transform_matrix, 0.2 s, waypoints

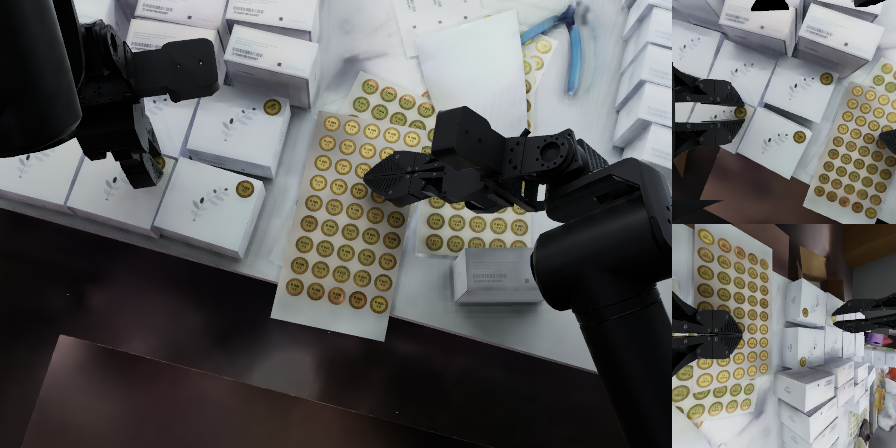R 513 33 24, -6 71 -70, 100 8 0, 0. L 447 289 72, 1 0 -100, -91 -42 -1, 20. Camera 232 6 895, 24 7 -97, 27 -96 0
right matrix: -0.061 0.997 -0.056 0.513 0.701 0.082 0.709 0.033 0.711 0.004 -0.703 0.024; gripper: 0.000
left matrix: 0.421 -0.907 0.009 0.447 -0.907 -0.421 -0.001 0.289 0.005 -0.008 -1.000 0.072; gripper: 0.020

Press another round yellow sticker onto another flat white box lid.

right matrix: -0.055 0.997 -0.057 0.512 0.706 0.079 0.704 0.031 0.706 -0.001 -0.708 0.021
left matrix: 0.422 -0.907 0.007 0.447 -0.907 -0.422 0.001 0.290 0.002 -0.007 -1.000 0.062; gripper: 0.014
